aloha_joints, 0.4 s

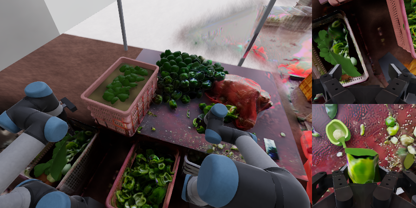R joints -201 -99 137 -138 -85 36, 415 -377 119, 20 2 -98, -82 -55 -18, 43. L joints -203 -117 117 -89 -89 18, 329 396 294, -1 2 -100, -66 -75 -1, 85. Camera -93 -35 984, 65 -4 -76, -4 -100 2
[-3.543, -2.034, 2.037, -1.558, -1.554, 0.323, 1.00, -3.512, -1.728, 2.389, -2.407, -1.477, 0.624, 0.51]

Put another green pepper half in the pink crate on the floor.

[-3.543, -2.034, 2.037, -1.558, -1.554, 0.323, 1.00, -3.135, -1.960, 2.559, -2.365, -1.549, 0.995, 0.04]
